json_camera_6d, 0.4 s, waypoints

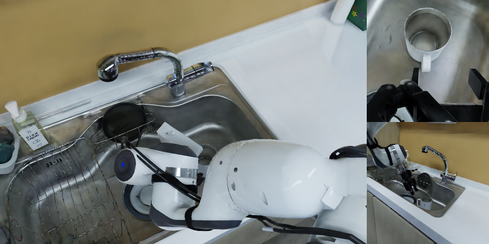R 25 149 957, 44 16 88, 74 50 -46, 68. Camera 815, 0 -58 -82
{"arm": {"position": [0.025, 0.149, 0.957], "rotation": [0.514, -0.851, -0.107, 0.735, 0.501, -0.457], "gripper": 0.068}}

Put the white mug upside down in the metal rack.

{"arm": {"position": [0.016, 0.139, 0.968], "rotation": [0.532, -0.836, -0.139, 0.726, 0.534, -0.434], "gripper": 0.068}}
